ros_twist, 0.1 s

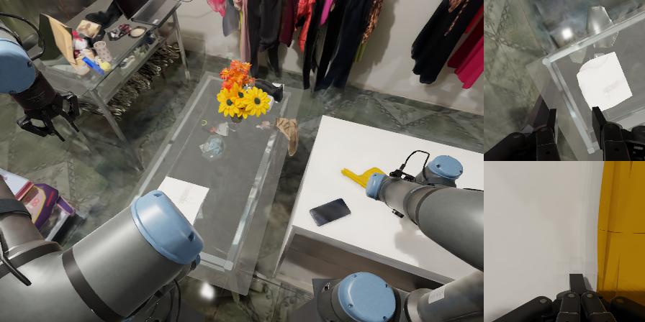R 312 -565 93, 1 0 -100, 75 -66 1, 0. L 357 457 503, -1 -1 -100, 76 -65 0, 36. Camera -95 -11 1031, 56 2 -83, 1 -100 -2

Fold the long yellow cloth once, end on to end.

right_twist: {linear: {x: -0.005, y: -0.005, z: -0.006}, angular: {x: 0.00, y: 0.00, z: 0.00}}
right_gripper: {position: 0.000}
left_twist: {linear: {x: 0.000, y: 0.000, z: 0.000}, angular: {x: 0.00, y: 0.00, z: 0.00}}
left_gripper: {position: 0.035}
